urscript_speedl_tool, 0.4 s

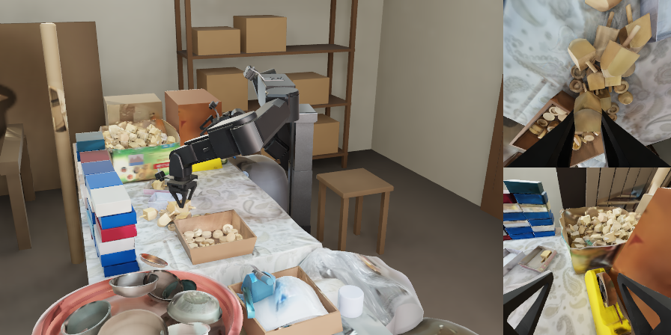R -217 620 2172, -93 37 -8, -10 -3 99, 99. L -233 718 1610, 1 100 -2, 41 1 91, 33. Base. Camera 816, 0 34 94, 100 0 0

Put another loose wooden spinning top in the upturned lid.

speedl(in_tool([0.000, 0.000, 0.000, 0.00, 0.00, 0.00]), a=5) # right
rq_move(2) # right
speedl(in_tool([0.099, 0.063, -0.059, 0.01, 0.06, -0.16]), a=5) # left
rq_move(186) # left
set_base([0.000, 0.000, 0.002])
